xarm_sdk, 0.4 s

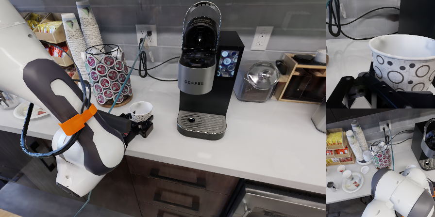R 509 -386 80, 98 -18 -5, -18 -98 0, 76. Camera 56 -606 483, 76 23 -60, 27 -96 -3
arm.set_servo_cartesian([508.9, -385.6, 79.9, 179.8, -87.3, -10.2])
arm.set_gripper_position(732)

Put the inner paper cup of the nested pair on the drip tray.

arm.set_servo_cartesian([505.4, -382.0, 132.8, 179.6, -86.6, -10.0])
